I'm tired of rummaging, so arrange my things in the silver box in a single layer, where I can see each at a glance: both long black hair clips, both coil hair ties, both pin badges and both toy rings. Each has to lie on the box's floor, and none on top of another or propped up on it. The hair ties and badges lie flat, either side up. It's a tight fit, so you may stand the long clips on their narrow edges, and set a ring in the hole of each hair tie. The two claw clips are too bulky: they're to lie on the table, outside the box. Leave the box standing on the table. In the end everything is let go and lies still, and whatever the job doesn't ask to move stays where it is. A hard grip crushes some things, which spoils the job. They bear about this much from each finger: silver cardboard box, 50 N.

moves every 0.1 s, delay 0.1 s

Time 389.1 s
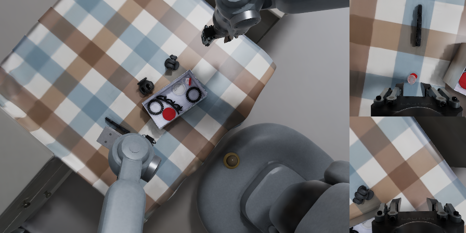C587 R527714316499600500598501521051e613606315 L476728238501600500551500586034e470607160

R498499500
R498499500
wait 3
L500505500
L500510500
L500512498
L501513497
L500514498
L501516498
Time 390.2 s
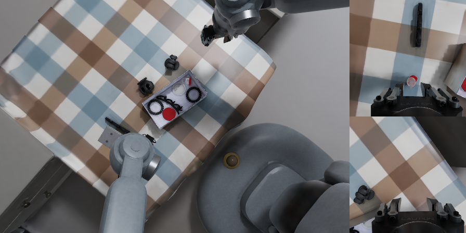C587 R527714316499600500598501521051e612606315 L475733238500600500550499586034e471609162

L501514497
L501511497
L500507498
L500504498
L501502498500500501466
